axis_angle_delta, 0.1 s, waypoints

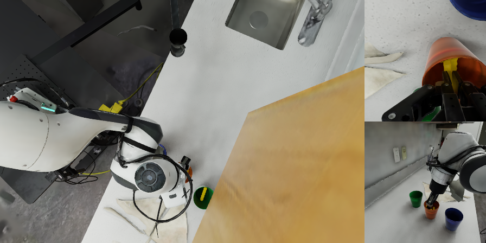R 568 255 62, 25 7 -97, -25 97 1, 10. Camera 480 344 966, -5 5 -100, 74 68 0

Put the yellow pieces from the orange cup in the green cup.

position: -0.5 -0.2 3.5; rotation: 0.19 -0.98 0.11 5.3; gripper: 0.0
